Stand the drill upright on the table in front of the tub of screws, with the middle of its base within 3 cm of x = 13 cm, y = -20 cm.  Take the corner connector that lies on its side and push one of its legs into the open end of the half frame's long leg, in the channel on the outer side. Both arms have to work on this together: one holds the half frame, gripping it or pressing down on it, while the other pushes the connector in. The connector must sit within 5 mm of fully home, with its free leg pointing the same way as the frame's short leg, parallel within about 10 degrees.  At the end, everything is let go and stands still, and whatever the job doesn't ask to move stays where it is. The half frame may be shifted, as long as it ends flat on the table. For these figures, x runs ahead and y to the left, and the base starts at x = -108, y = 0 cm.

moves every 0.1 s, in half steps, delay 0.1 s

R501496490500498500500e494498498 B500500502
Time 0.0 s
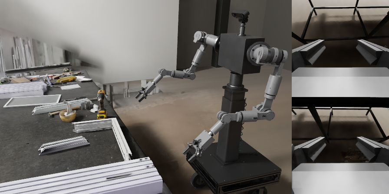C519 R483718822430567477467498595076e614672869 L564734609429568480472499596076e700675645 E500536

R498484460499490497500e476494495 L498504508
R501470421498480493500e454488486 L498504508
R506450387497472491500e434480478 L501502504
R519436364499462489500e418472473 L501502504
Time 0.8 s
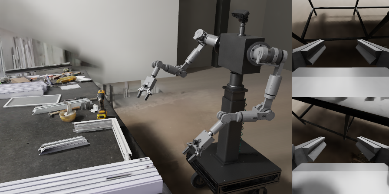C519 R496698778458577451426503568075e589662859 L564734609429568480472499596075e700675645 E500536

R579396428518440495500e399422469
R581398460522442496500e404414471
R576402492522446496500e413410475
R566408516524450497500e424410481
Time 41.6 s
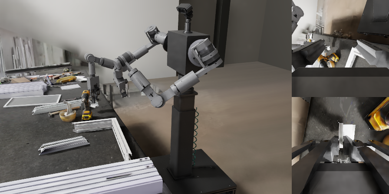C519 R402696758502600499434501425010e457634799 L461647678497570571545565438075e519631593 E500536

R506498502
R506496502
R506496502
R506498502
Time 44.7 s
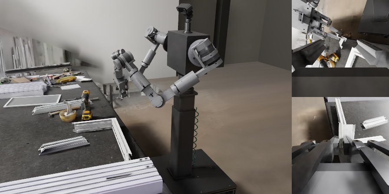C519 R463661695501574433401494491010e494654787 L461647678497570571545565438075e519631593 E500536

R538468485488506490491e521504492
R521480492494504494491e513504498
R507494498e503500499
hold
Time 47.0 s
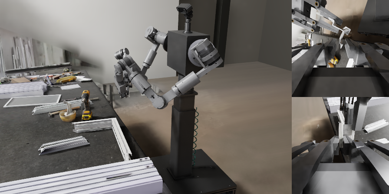C519 R470655692503569428400501496010e498655786 L462654684497570571545565439023e521634596 E500536

L499504504e498496493
L499504504e497496491
L499506502
L501506504
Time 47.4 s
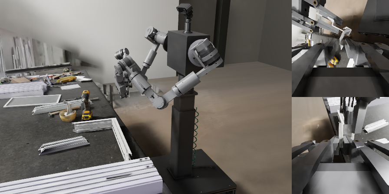C519 R470655692503569428400501496010e498655786 L462655685497570571545565438023e521634595 E500536

L501504504
L501504504
L501504504
hold
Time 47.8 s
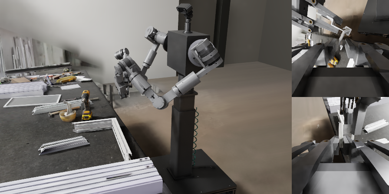C519 R470655692503569428400501496010e498655786 L462656685497570571545565439023e521634596 E500536

L500500500500500500476
L500500500500500500476
L500500500500500500487
hold
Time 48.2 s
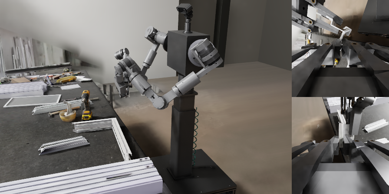C519 R470655692503569428400501496010e498655786 L462656685497570571545565439003e522635596 E500536

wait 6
R501500498500500500514
R501500498500500500513
R500500500500500500511
hold
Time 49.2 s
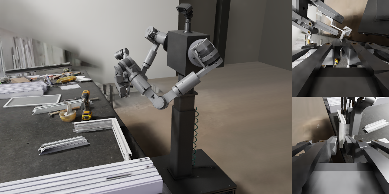C519 R470655692503569428400500496020e498655786 L462656685497570571545565439003e522635596 E500536

hold
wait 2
R500490508
R499482518
R498488514
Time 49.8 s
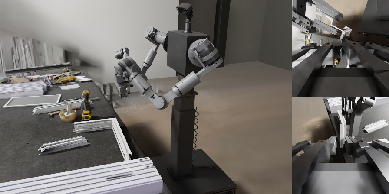C519 R470653693504569427400501496021e497655786 L462656685497570571545565439003e522635596 E500536

R500488513500500500540e479498514
R500482519500500500540e472496516
R498482520499500502540
R498482520500500500522
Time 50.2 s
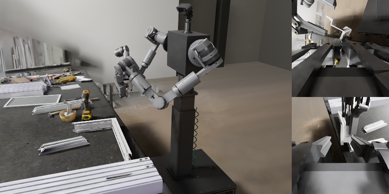C519 R470650697503569427400500496063e493654787 L462656685497570571545565439003e522635596 E500536

R498482520500500500510
R498488512
R500488513
R500482519e477492506
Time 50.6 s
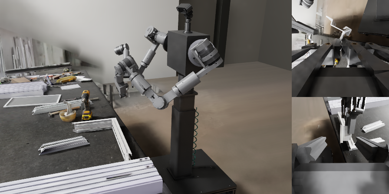C519 R470647700503569427400501496072e491653788 L462656685497570571545565439003e522635596 E500536

R498486514e479494508
R499496504
hold
hold
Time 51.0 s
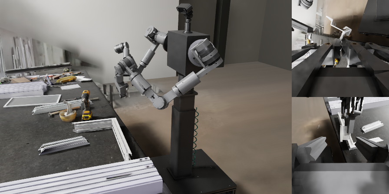C519 R470645702503569427400501496072e488652788 L462656685497570571545565439003e522634593 E500536

hold
L494514473494500500497e500498487
L479548397481494500497e507496450
L472584301466486502497e523494405
L478602217452484500497e538488371
L502596160443482495497e549474354
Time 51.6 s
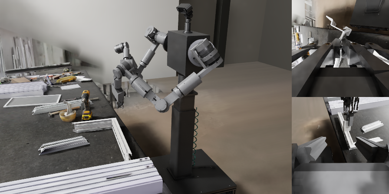C519 R470645702503568427400501496072e488652788 L457669655492582557548553430003e525633582 E500536

L510550296466488496497e533482414
L531534292466488494497e540476416
L562530195451484489497e562458381
L583512185448482484497e570450383
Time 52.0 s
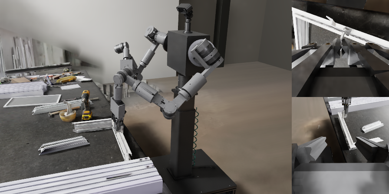C519 R470645702503568427400500496072e488652788 L462682598492596526558525422003e534628559 E500536

L579492258460486486497e556454413
L552488359477492493497e537470449
L522494448490498497497e514490481
L505500491
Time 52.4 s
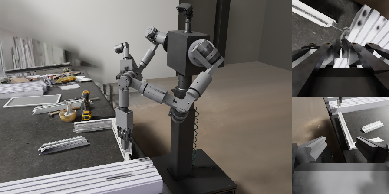C519 R470645701504568427400500496072e488652788 L476681553499600500566501425003e545620542 E500536

hold
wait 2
R497500495e496498499
R493504481500496500500e495496496
R491510462499490497500e494494492
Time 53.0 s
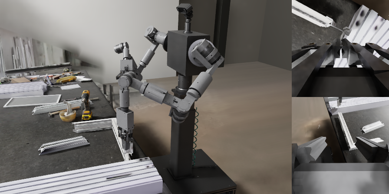C519 R469645699505569427400501494072e487652787 L477681553499600500565501424003e546620542 E500536

R488516444497488497500e493494489
R484526430497486497500e492492487
R480538423497486497500e490490484
R478548418497488497500e488488484
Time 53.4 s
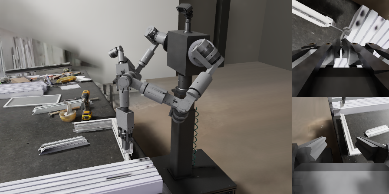C519 R466651687512567427401502485072e485650785 L476681553499600500565501424003e546620542 E500536

R476560417499488497500e487486481
R474572423502490501500e485486481
R473582431502492501500e487486481
R472588441504494501500e488486484
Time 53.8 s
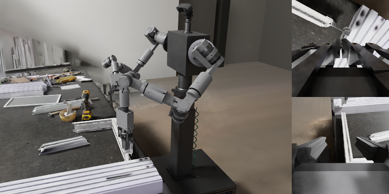C519 R460668668520567428403502476072e482648781 L476681553499600500565501424003e546620542 E500536

R473588452505496504500e488486484
R475582465505496506500e490488486
R478572476505498504500e491490489
R484554484e492492491
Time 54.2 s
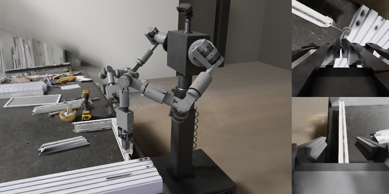C519 R455684661520570431404501473072e481646779 L476681553499600500565501424003e546620542 E500536

R492530493502500501500e497496495
R496512499e499498497
hold
hold
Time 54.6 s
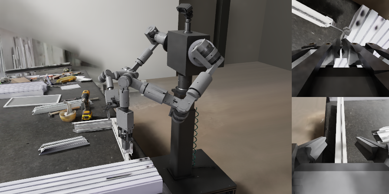C519 R453690660520571432404501473072e480645778 L476681553499600500565501424003e546620542 E500536

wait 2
R501508496 L497510501
R502516494 L495522503
R504518495 L493528502
R501512496 L496518501
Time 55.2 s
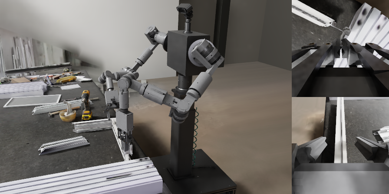C519 R453692658519571432404500473072e480645777 L475685553499600500565501424003e546621542 E500536

R501516496 L498514499
R501524496 L496516501
R503528497499500502500 L497518501
R503528497 L497518501
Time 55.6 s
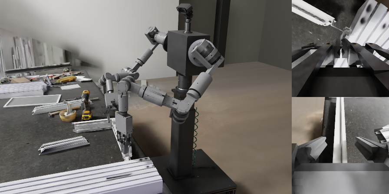C519 R453696658519571432404499473072e481645777 L475688554499600500565501424003e546622543 E500536

R503528497 L498518499
R501518498 L498512499
R500518500 L498514499
R500524500 L500518500
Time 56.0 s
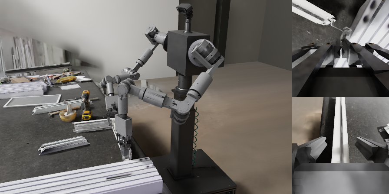C519 R453701657518571432404499473072e482646777 L474691553499600500565501424003e546623544 E500536

R500520500 L499514502
R502508501500500500460 L500516500
R503502499500500500460 L500520500
R500500500500500500460e490496505 L502514501
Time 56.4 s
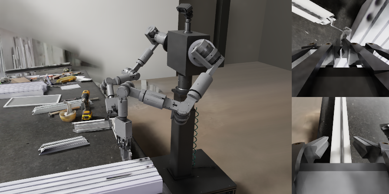C519 R454704657519571432404499473052e483646777 L474694554499600500565501424003e547624544 E500536

R500500500500500500460e488496505 L502512501
R500500500500500500463 L500516500
R500500500500500500463 L500516500
R500500500500500500463 L500514500
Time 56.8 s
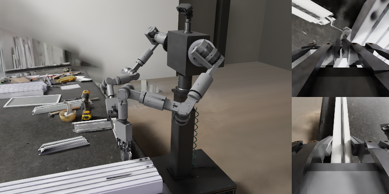C519 R454704657519571432404499473038e482646778 L474698554499600500565501424003e547625545 E500536

L500512500
L500512500
L500510500
L500506500
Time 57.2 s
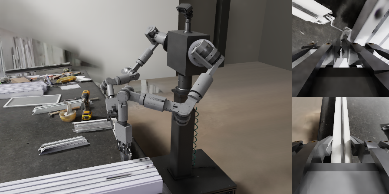C519 R454704657519571432404499473038e482646778 L474700554499600500565501424003e548626545 E500536

L500506500
L500508500
L502508501
L502506501
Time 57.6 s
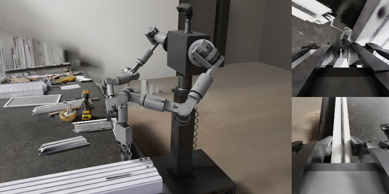C519 R454704657519571432404499473038e482646778 L474702554499600500565501424003e548626546 E500536

L500506500
L500506500
L500506500
L500506500
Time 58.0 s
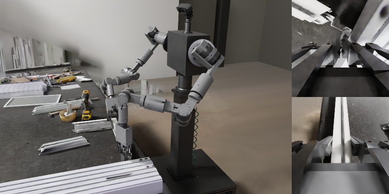C519 R454704657519571432404499473038e482646778 L474703554499600500565501424003e548627546 E500536

L502506501
hold
L500504500
L499506502
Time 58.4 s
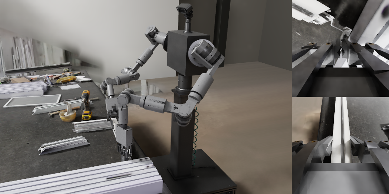C519 R454704657519571432404499473038e482646778 L474704554499600500565501424003e549627546 E500536

Re491496503 L502506501
Re491496503 L502504501
L500504500
hold
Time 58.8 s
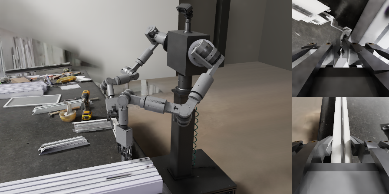C519 R454704657519571432404499473038e481646779 L475705554499600500565501424003e549628546 E500536

hold
hold
hold
L501502504
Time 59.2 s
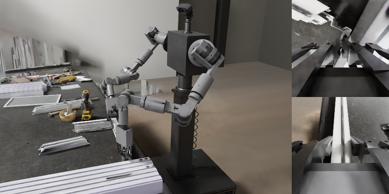C519 R454704657519571432404499473038e481646779 L475705554499600500565501424003e549628546 E500536

L502502507
L501502509
L502502507
L500502506
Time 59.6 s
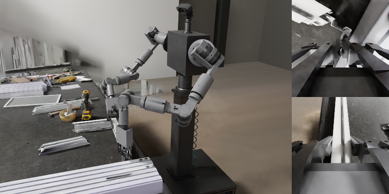C519 R454704657519571432404499473038e481646779 L475706556499600500565501424003e549628547 E500536

L500502506502500501497
L501502504
L503502505
L502500507
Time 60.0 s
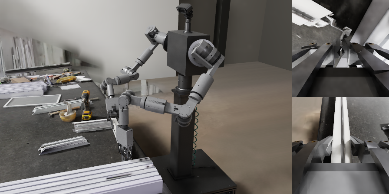C519 R454704657519571432404499473038e481646779 L475706556499600500565501424003e549629547 E500536

L500500506
L500500506
L502500507
L503502505
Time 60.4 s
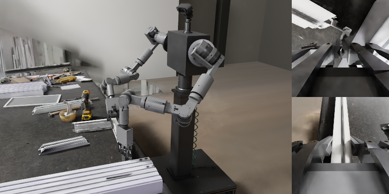C519 R454704657519571432404499473038e481646779 L475706558499600501565501424003e549629547 E500536

L501502504
L501500504
L501498504
hold
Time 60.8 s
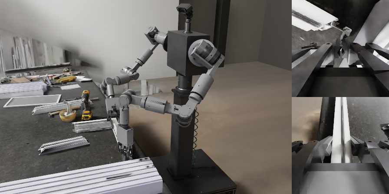C519 R454704657519571432404499473038e481646779 L475706559499600501565502424003e549629548 E500536

hold
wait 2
L501502504
L500500508
L498500512
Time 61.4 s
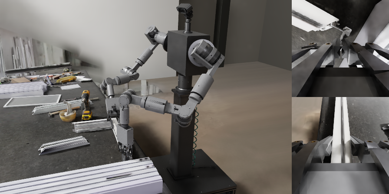C519 R454704657519571432404499473038e481646779 L475706560499600501565501424003e549630548 E500536

L496500513
L494500513
L496500507
L497502510
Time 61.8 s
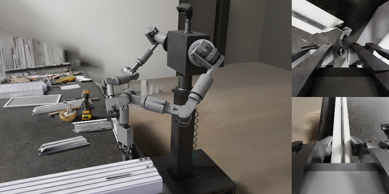C519 R454704657519571432404499473038e481646779 L475707562499600501565501424003e548630549 E500536

L497500510
L495500509
L495500509
L498500508
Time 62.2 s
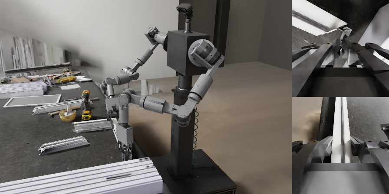C519 R454704657519571432404499473038e481646779 L474707564499600500565501424003e548631550 E500536

L498500506
L498500506
L498500508
L498500508
L498500508
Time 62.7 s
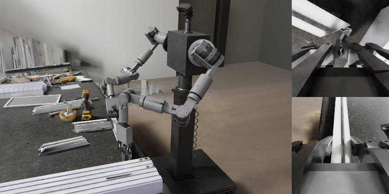C519 R454704657519571432404499473038e481646779 L474707564500600500565500424003e547631551 E500536

L498500508
L498500508
L498500508
L498500506
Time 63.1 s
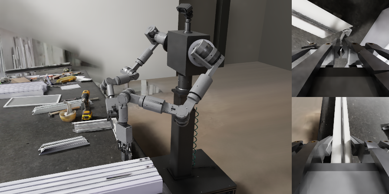C519 R454704657519571432404499473038e481646779 L474707566500600500565500424003e546631551 E500536

L498500506
L498500506
L500500508
L500500506
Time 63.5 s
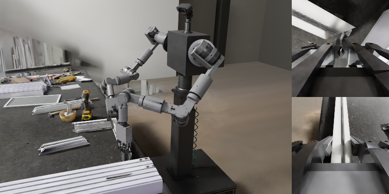C519 R454704657519571432404499473038e481646779 L473707567499600500565500424003e546631552 E500536

hold
hold
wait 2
R500500500500500500526 L499500497498500499514
R500500500500500500526 L500500494498500499512
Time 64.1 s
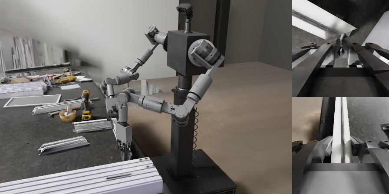C519 R454704657519571432404499473038e481646779 L473707567499600500565500424004e546631552 E500536

R500500500500500500524 L501500498500500500510
R500500500502500501508
hold
hold
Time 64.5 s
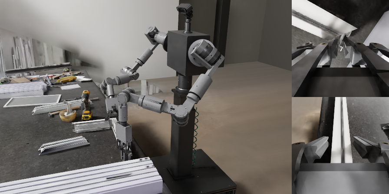C519 R454704657518571432404499473062e481646779 L473707567500600500565500424014e546631552 E500536

R499488504 L501490498
R498478506 L500480500
R498474506 L500476500
R498482506 L500482500
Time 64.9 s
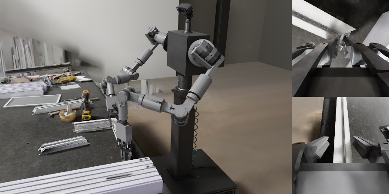C519 R455701657519571432404500473062e480646779 L473704568500600500565500424014e545631552 E500536

R498482506 L498482499
R498476508 L500476500
R498474508 L500474500
R498474508 L498474499
